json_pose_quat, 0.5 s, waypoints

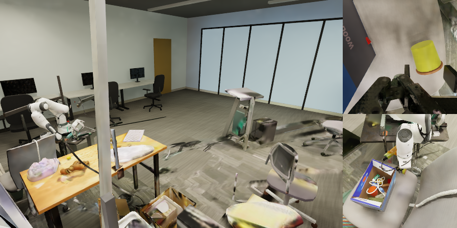R 338 39 -298, -1 1 -100, -73 68 1, 53. Camera 2013 1873 1003, -93 -17 -34, -18 98 0
{"arm": {"position": [0.338, 0.039, -0.298], "rotation": [0.002, 0.400, -0.917, -0.006], "gripper": 0.053}}

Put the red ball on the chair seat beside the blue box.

{"arm": {"position": [0.350, 0.029, -0.153], "rotation": [0.009, 0.400, -0.917, -0.012], "gripper": 0.054}}
